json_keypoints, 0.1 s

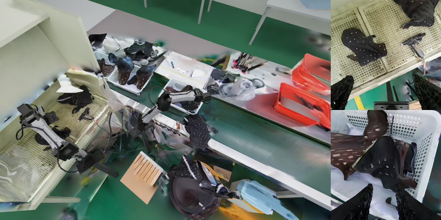R -101 -706 187, 46 -32 -83, -75 -64 -17, 37. L 273 276 371, 47 1 -89, 1 -100 0, 94. Camera -562 -57 1315, 40 -31 -86, -61 -80 0
{"right": {"points": [-156.5, -668.4, 286.3, -80.2, -688.1, 191.5, -122.5, -724.5, 181.9]}, "left": {"points": [216.8, 275.0, 477.1, 273.2, 218.9, 370.7, 272.0, 332.9, 371.0]}}

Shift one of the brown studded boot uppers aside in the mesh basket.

{"right": {"points": [-164.7, -683.2, 271.8, -83.7, -706.8, 182.0, -125.6, -742.1, 170.9]}}
